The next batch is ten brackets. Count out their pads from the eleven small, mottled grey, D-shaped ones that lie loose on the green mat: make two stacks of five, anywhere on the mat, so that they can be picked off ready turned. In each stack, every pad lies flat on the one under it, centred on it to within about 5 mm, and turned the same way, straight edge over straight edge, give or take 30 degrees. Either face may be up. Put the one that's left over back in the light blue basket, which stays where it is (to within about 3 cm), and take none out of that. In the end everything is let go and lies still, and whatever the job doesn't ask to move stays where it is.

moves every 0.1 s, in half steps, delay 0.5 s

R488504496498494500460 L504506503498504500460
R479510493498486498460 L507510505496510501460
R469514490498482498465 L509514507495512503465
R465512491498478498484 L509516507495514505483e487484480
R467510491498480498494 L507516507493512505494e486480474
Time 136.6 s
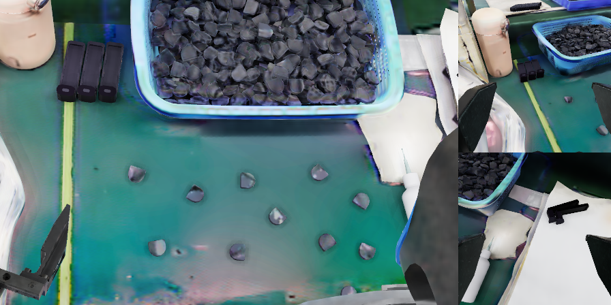C567 R611633312464559572590502544082e622628246 L480637287534524591594496466082e498646228

R467510491498480498500 L511512508495514503500
R467512489499480496500 L512510512498512502500
R465512489499478496500 L511514510497512504500
R463514489496478497500 L509514507495514503500e482480485
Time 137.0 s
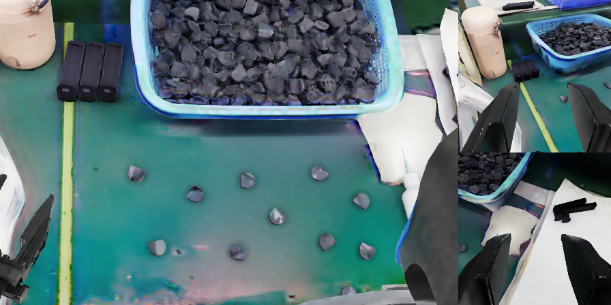C567 R608635310459560569587502550036e621628245 L481639288539527588592496461035e497646227

R467512489498480498500 L507514507495512505500e478478483
R467512489498480498500 L509512507495512503500
R465510489498478498500 L511510510498512502500
R465512489498478498500e507490497 L509512509497514504500
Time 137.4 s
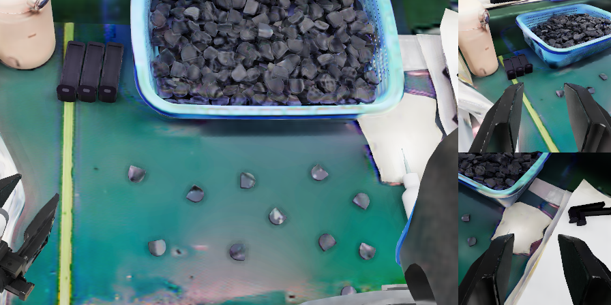C567 R603637309454562563581501558035e621628244 L484641289546529584588496453034e494643225

R465512487499478496500e507488497 L509514507497514506500
R467510489499480496500 L507514507495512505500e480482495
R467510491498480498500 L505516507495510507500e479480493
R467510491498480498500 L507514507497512506500
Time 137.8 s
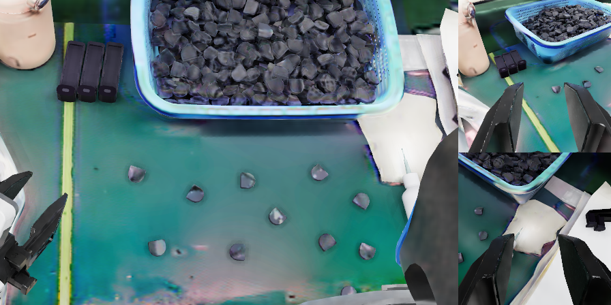C567 R598640307448564557574502567035e621628244 L485644291551533580585496447034e492641224

R465512489499478496500 L509512509499512504500
R465512489501478496500 L509512509497514504500
R469510490501480496500 L505512509497512506500
R469510492501480496500 L505514507495512507500e481484503
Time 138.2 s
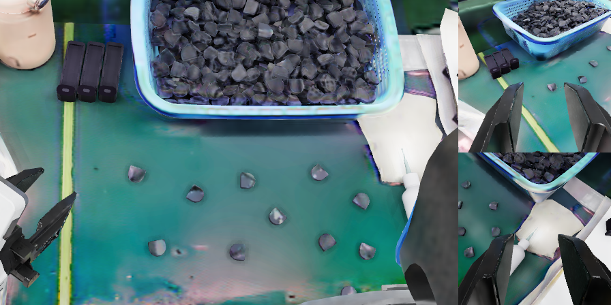C567 R592642305443566549566502575035e622627244 L487647292556537574580496441034e489640224

R469510492501480496500 L505514507495510507500e479482503
R469512490501480494500 L507514507497512508500
R469512490501480494500 L509512509499512504500
R471512492501482494500 L505510507499512504500
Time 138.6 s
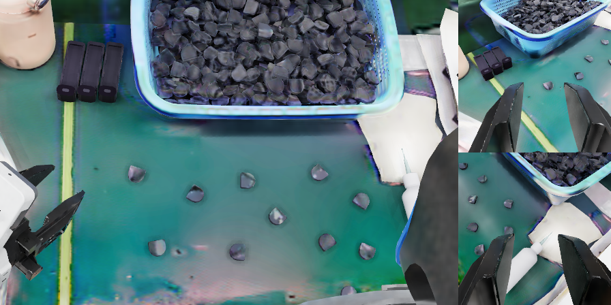C567 R587644303438567541557503582035e622626245 L489649293562537569576496435034e486638225

R471512492501482496500 L505512509497512506500
R469512490501480496500e508486515 L505514507497512508500
R469512490501480494500e510484518 L505514509497512510500e480486511
R467512489501478496500 L505514509497512510500e480484511
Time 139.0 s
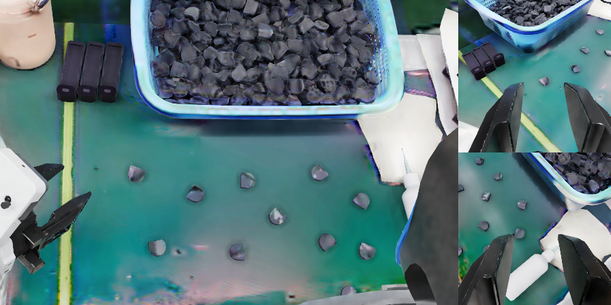C567 R581647301435568533548503588035e623626246 L490651294566541563571496429034e484637226

R467510489498480500500 L503512508499512508500
R467510489498480498500 L507510509500512502500
R471512490499482496500 L507510509499512504500
R469514488501482496500 L505512509499512508500
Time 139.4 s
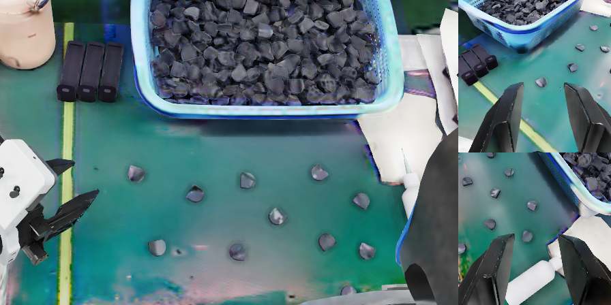C567 R577649300435571526538501592035e623625249 L492654295570543557565496424034e482636229

R469516488501480494500 L505514509499512510500e484488516
R471514490501480496500 L503512508499512508500e484484516
R471512490501480496500 L505512509499512508500
R473514488501482496500 L507508511499512504500
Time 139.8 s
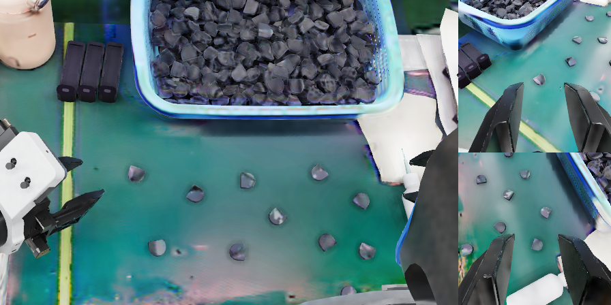C567 R571651298432571518527502596035e624624252 L494656297573545551559495420034e480635231

R471514490501482494500 L506508513501512506500
R469514490501480496500 L503512510499512508500
R471514490501482496500 L503512508499512508500
R473516488501482496500 L499508506499512508500
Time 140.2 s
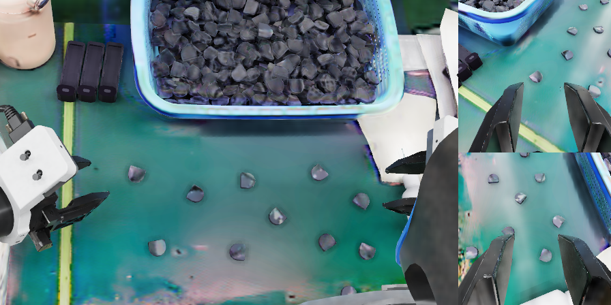C567 R566653296432573510517503599035e623625257 L496659297575550544553496415034e478634234

R471514490501482496500 L497506506501512508500e485484518
R469512490501480496500 L497504506501514510500e483480518
R469514490501480496500 L499500506501514508500
R473514488501482496500 L503496508501512504500
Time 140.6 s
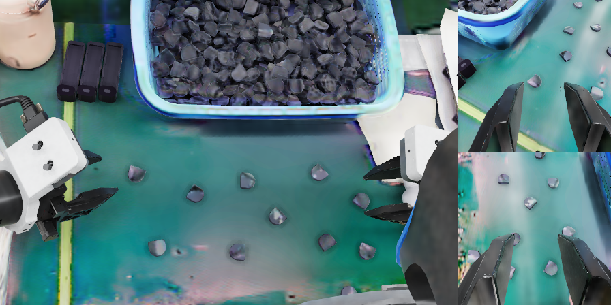C567 R562656294434575502506502600035e621625261 L498661299577551538546495412034e476633238

R473514488501482496500 L499498508501510504500
R471512488501482496500 L497500508501512506500
R469514490503480496500 L495502505501512508500
R469514490501480496500 L495502505501514510500e487480518
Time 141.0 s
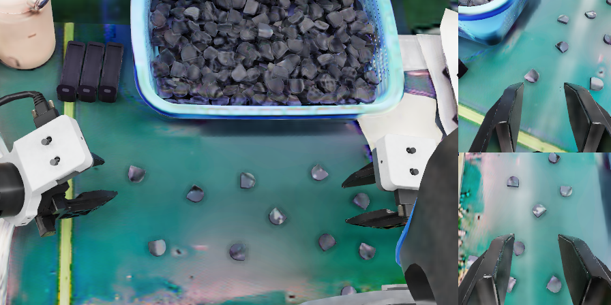C567 R557658292435576496495502600035e619626266 L498663299578555530539496408034e475632241

R473514490503482496500 L495500505503512508500e487478518
R471512490503480496500 L497498508503512507500
R471512490503480496500e477498531 L503498510504510503500
R469510490503480496500 L499498510503512507500
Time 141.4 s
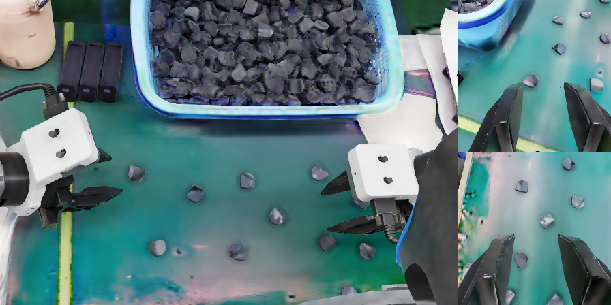C567 R552660290438577489485502599035e616628271 L499663300579556524532496405034e474631244

R471512488503480496500 L497500508501512508500
R471510490502482498500 L495500505501512508500e491482519
R480506495502486498500 L493498505503508507500e490480513
R482504495504480499500 L497498508503512507500
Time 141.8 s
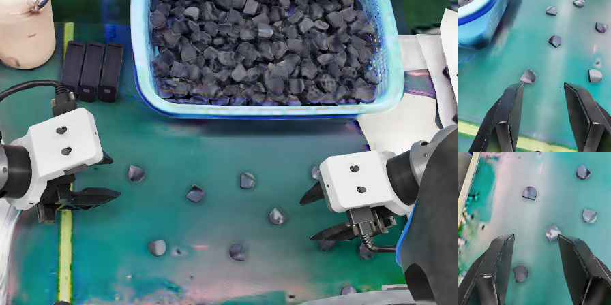C567 R547663288441579483474502597035e612628275 L499665300579559518525496403034e473629247

R482504495505472497500 L502498512503516505500
R480504495505470497500 L500500512503518508500
R482504495505472497500 L497508506503518510500
R484504496505472497500 L497506506503516510500e499486524
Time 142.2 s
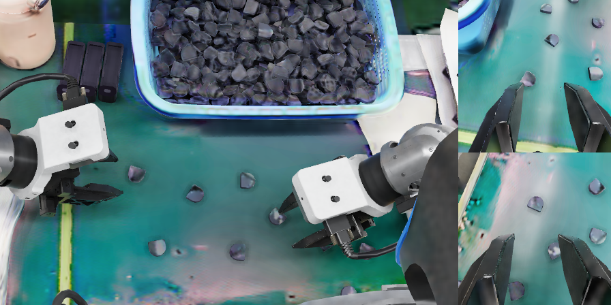C567 R543665287445580478466503594035e608628279 L499666300577563511517495402034e473628251

R484502496505474497500 L499502508503516510500e496484526
R486502496505476497500 L497502506503514508500
R486500496504478499500 L501500508503512505500
R486500498506480499500 L499498510503510505500
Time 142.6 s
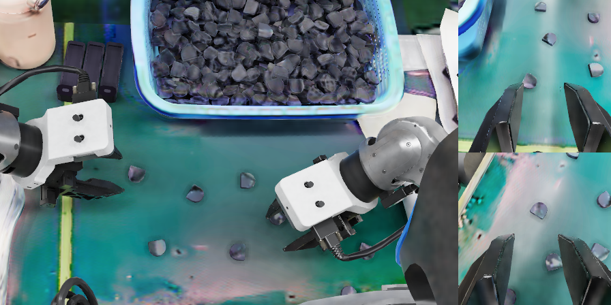C567 R541667285451582471452503588035e605628283 L501666301577564504508496400034e473627254

R486498500506482501500 L497498510503512507500
R488498500506482499500 L497498510505510507500e499484520
R488498500504482499500 L496498512505510507500e497482520
R488498500504482499500 L497498508503508505500
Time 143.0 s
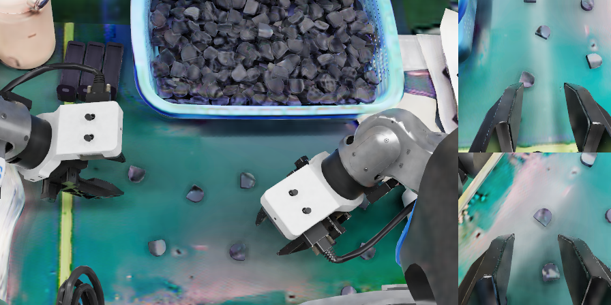C567 R539668284457583465441503581035e601627286 L501668301574567496498496400034e473626258

R488498500504484501500 L501498510504508503500
R490498501506484501500 L501496510506508503500
R488498500506482501500 L500496512505510505500
R488498500506482501500 L496498512505510505500e501486518
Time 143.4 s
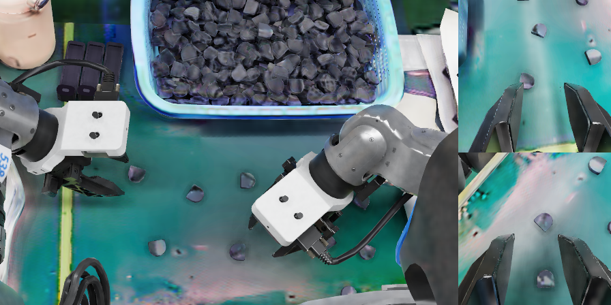C567 R538669284462585463434503575035e599626288 L501669301570570491491496401034e474626260

R486498500506482499500 L498498512505510505500e501484520
R488498500506482499500 L497498510503510505500
R490496503504488501500 L499496508504504503500
R493494503504492503500 L496492512
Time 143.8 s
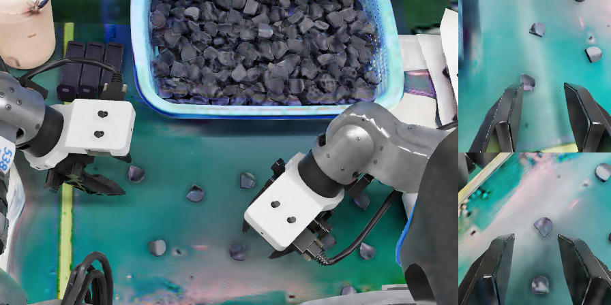C567 R537669283465585461428503569035e596626289 L502669302570571487486496401034e474625263

R493492503 L497490510
R493492503 L494490511
R493492503 L496490512
R496494501 L496492512
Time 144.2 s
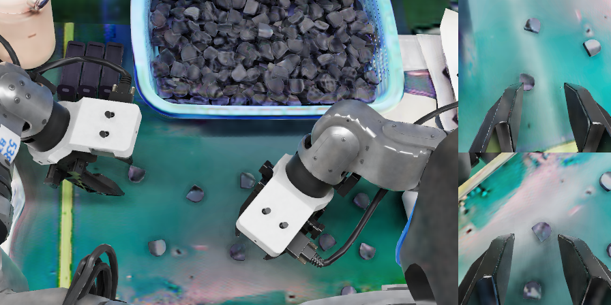C567 R536670283470586459422502563035e594626290 L502670302567572483479496402034e474624265

R496496501 L497494508
R498496502 L497496506
hold
hold
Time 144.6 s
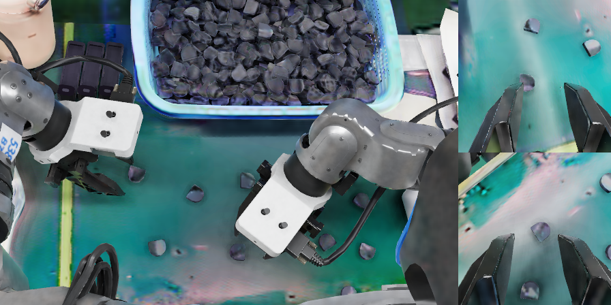C567 R535670283470586460422502562035e593625290 L502670302566573483479496402034e474623265

hold
hold
R498508500 L504508503
R496514499 L508516503
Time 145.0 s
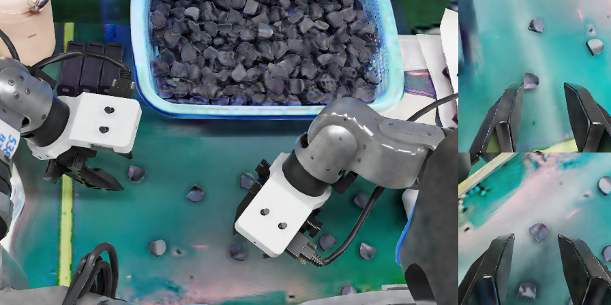C567 R535670283470586460421501561035e593625290 L502669303566573484480498402034e474623266

R496520499 L510520503
R499522496 L510522503
R499522496 L508520503
R498520498 L508520501
R498520498 L506518499e505496511
R499518496 L508516499e504494513
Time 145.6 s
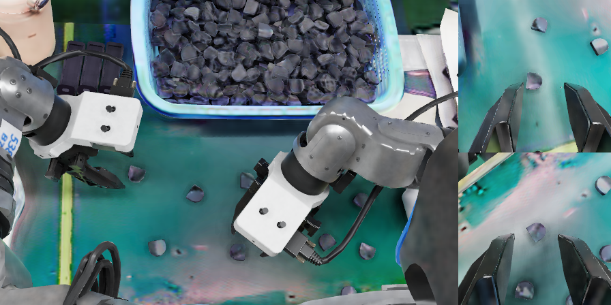C567 R534670283470587460421500561035e593626290 L502671304567573485480498402034e475624266

R499516496 L508514497
R501514496 L508514497
R501514496 L510510499
R499514496 L510510501
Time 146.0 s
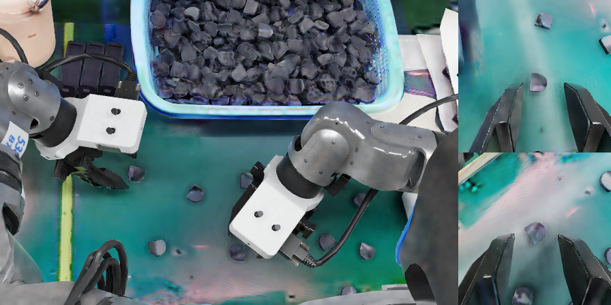C567 R534673283470587460421500561035e592627290 L503674305566574485480498402034e476625268

R499514496 L508510501
R499512494 L506510501
R501514494 L504510499
R501514494 L505512497
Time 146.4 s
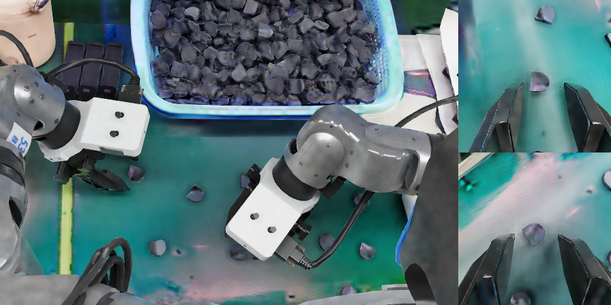C567 R534675283470587460421500561035e591627290 L504676305566574485480498402034e477625269

R501516496 L505512497
R501514496 L505512497
R501514494 L503514496e503496508
R501514494 L503516494e505498509
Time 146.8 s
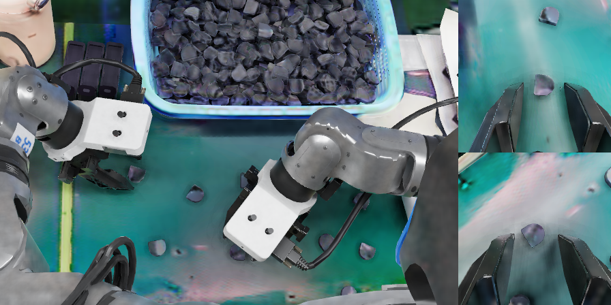C567 R533676283470587460421500561035e591628289 L505677305566573485480498402034e478626270

R501512494 L503516490
R503512494 L502514488
R505512497 L504514488
R505512497 L504514488
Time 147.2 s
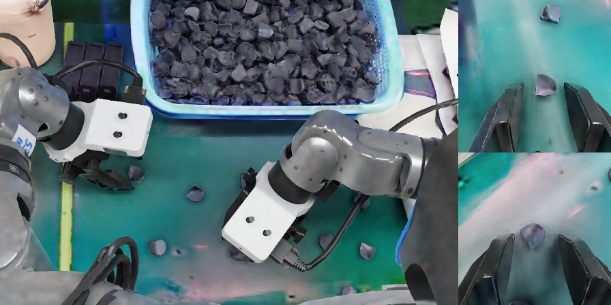C567 R533678283470587461421500561035e591628289 L505677306566574486479500402034e478626270

R505512497 L501516490
R505512497 L501516490
R505512497 L501516490
R505512497 L504514488
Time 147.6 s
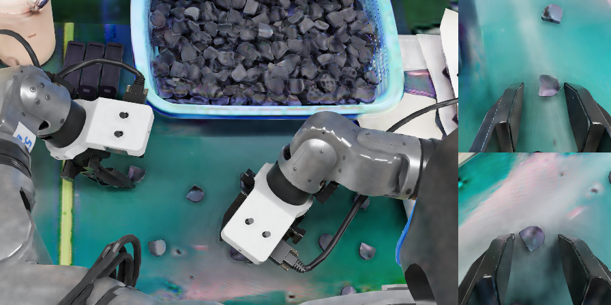C567 R533678283469586460420499560035e590628289 L505677306566574486478501402034e478626271

R505512497 L504514488
R505512497 L504514488
R505512497 L501514490
R505512497 L501514490
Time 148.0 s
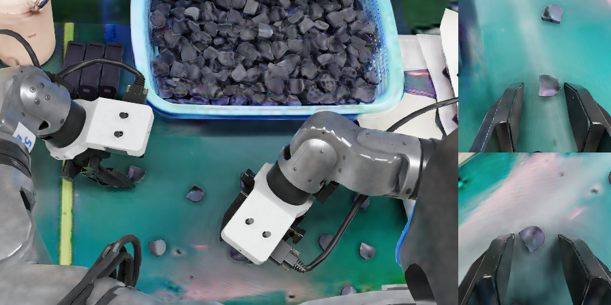C567 R533678283469586460420499560035e590628289 L505677306566573486478501402034e479625271

R505512497 L501516490
R505512497 L501514490
R505504497 L504506488
R505496497 L504498488
R505496495499502496477 L501498490494500499477
R503498494498500498477 L503500490496500499477
R502500498498502498486 L505500495498500498486
R500502498498502500494 L505500497
R500502498498502500494 L503502496
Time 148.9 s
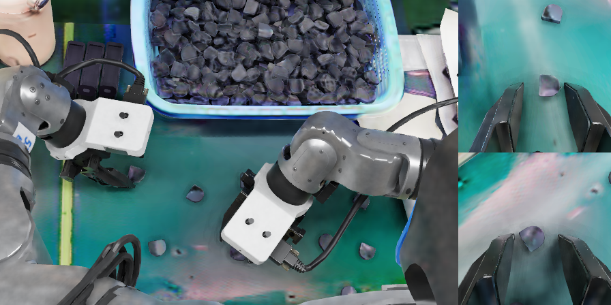C567 R533678283469587460421500561035e590628289 L505677306566574486479500402034e478625271

R500502500498500500494 L503502496
R502490500500500500504 L505490497498500498506
R500478500 L505478497
R500474498 L500476498
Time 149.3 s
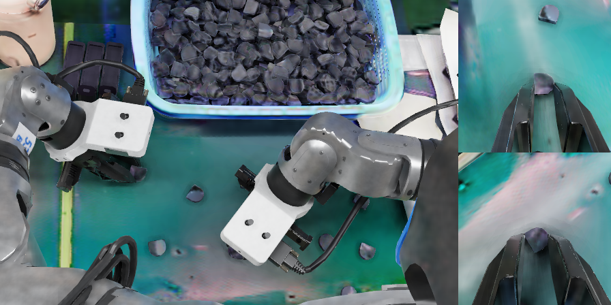C567 R533677283470587460421500561018e590628289 L505677305565574485479499402015e478625270

R501476496498502500500 L502482498500498500500
R506482499 L506486499500496500500
R516488500498510500500 L513488494500486500500
R526492502498518500500 L520494491500476498500
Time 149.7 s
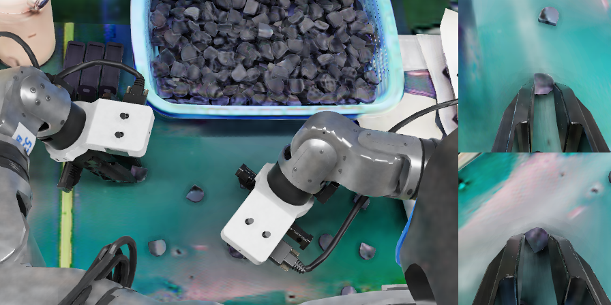C567 R533676283470587461421500561018e591628289 L505676305566574485479499402015e477624270

R526496500498520502500 L522496489500474498500
R524496499500518502500 L525496491502474498500
R526498502500518502500 L525494493502472498500
R530498502500520502500 L525494491502470500500
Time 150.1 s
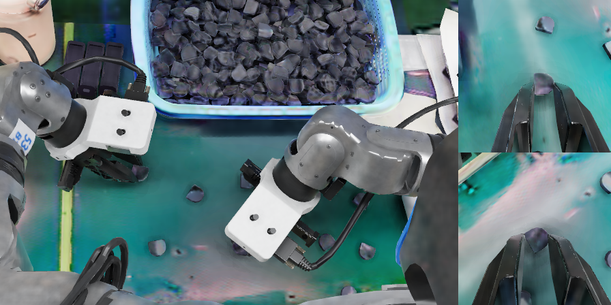C567 R534673283470587461422500562018e593627289 L506673304566574486482498402015e475622268

R520498501498516502500 L519494495502480498500
R520496501498514502500 L512496498502480500500
R522498501498516502500 L510496501502476498500
R532500503500520500500 L508496499500472500500
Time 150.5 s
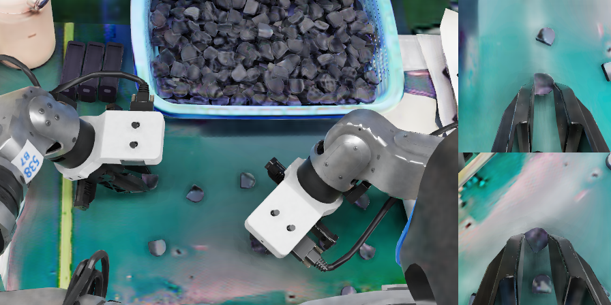C567 R540673284466587465430501571018e598627287 L509674301567574497498497400015e472619263

R520498499500514500500 L506496501500480500500
R520498499500516500500 L506496501502480500500
R524498499498518502500 L506498499502476500500
R532500503498522502500 L507498497502472500500
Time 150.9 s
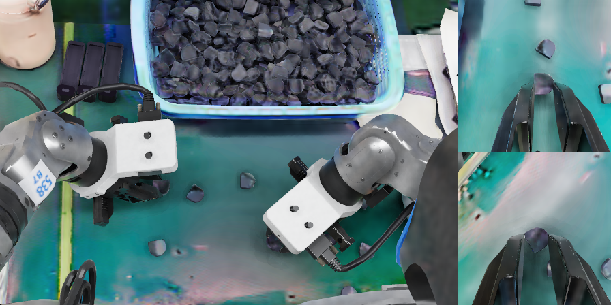C567 R544673285462587468437501578018e604626285 L511673300567574506512498401015e470616259

R520498501500514502500 L506496499502480500500
R518498501500514502500 L506496499500480500500
R522500501500516500500 L506498499500476500500
R528500500498520500500 L507500497500474500500
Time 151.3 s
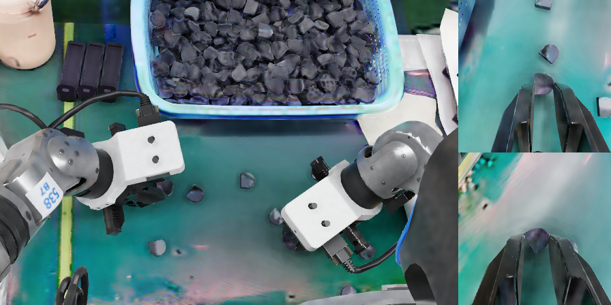C567 R549673285459587473445501584018e608626282 L513673299565574516526498403015e469614257

R520500501498514500500 L507498497502480500500
R518500501498518502500 L507498497502476500500
R518500501500520500500 L507498497502472500500
R518500499498522500500 L507498495500472500500
